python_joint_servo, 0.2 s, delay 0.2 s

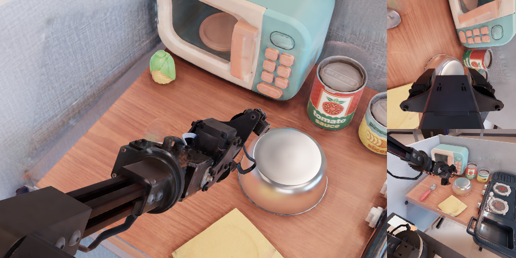R joints 4 -3 48 0 -4 -72, 326 22 102, 73 5 -68, 67 -27 70, 55. Camera 1 -125 613, 49 32 -81, 55 -84 0
arm.servo_j([0.072, -0.055, 0.846, -0.006, -0.071, -1.257])
arm.gripper.move(0.055)

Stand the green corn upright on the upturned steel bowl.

arm.servo_j([0.236, 0.096, 0.438, -0.020, 0.446, -0.732])
arm.gripper.move(0.056)
